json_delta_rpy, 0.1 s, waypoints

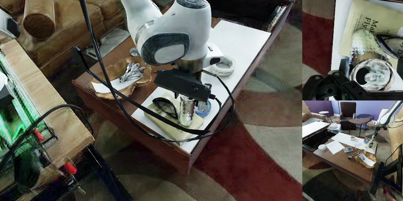R 475 -315 163, 0 0 -100, -32 95 -1, 74. Camera 148 -593 716, 34 52 -79, 76 -65 -10

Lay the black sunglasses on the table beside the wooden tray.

{"arm": {"position": {"x": 0.0, "y": 0.0, "z": 40.0}, "rotation": {"roll": 0.0, "pitch": 0.1, "yaw": -0.2}, "grip": 0.85}}
